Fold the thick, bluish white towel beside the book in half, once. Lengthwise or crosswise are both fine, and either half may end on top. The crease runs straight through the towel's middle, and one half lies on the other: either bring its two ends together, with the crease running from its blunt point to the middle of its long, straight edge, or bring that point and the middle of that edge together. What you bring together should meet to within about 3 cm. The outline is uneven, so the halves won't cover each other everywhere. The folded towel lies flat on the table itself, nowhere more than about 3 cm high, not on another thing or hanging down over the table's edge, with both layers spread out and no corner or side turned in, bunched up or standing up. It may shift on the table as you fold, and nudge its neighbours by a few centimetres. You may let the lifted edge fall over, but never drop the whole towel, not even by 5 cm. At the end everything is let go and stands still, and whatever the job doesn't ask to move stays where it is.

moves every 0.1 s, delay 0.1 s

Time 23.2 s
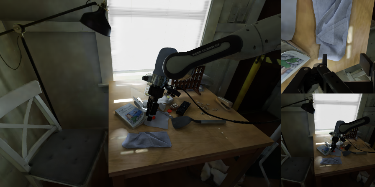C532 R514606373476594476507477403061e630504340

R524465480521500497500
R518480486513500497500
R510492493507500499500
R502499499503500500500
R497501500
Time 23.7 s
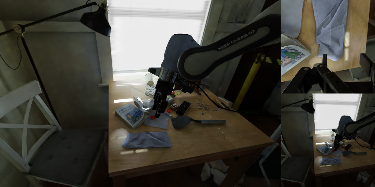C532 R521599368480597489507490401061e634490328

R494500500
R492499499
R492499497
R493500498
R495501499
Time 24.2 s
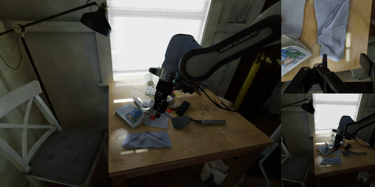C532 R520599368479597490507492401061e634490328

R497501501
R498500502
R498499502
R498499501
hold
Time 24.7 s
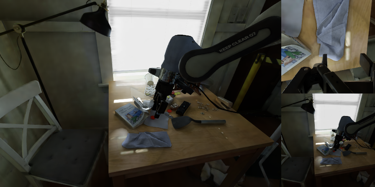C532 R519599369478597490507491401060e634491329

hold
hold
hold
hold
hold
